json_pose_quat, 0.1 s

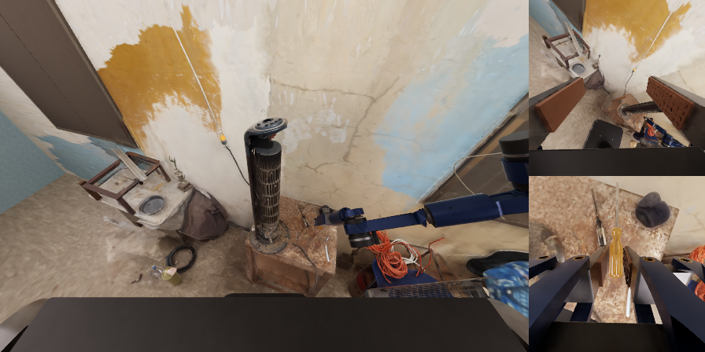R 462 -258 105, 43 0 -91, 0 -100 0, 17. L 287 489 792, 74 -7 -67, 33 -83 45, 75. Base. Camera 21 2 858, 71 0 -71, 0 -100 0
{"right": {"position": [0.462, -0.258, 0.105], "rotation": [0.002, -0.976, -0.002, -0.218], "gripper": 0.017}, "left": {"position": [0.287, 0.489, 0.792], "rotation": [0.147, 0.879, 0.250, 0.379], "gripper": 0.075}, "base": [0.000, 0.000, 0.000]}

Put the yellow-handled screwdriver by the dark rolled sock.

{"right": {"position": [0.470, -0.263, 0.103], "rotation": [0.005, -0.976, -0.014, -0.218], "gripper": 0.000}, "left": {"rotation": [0.146, 0.879, 0.250, 0.380]}}
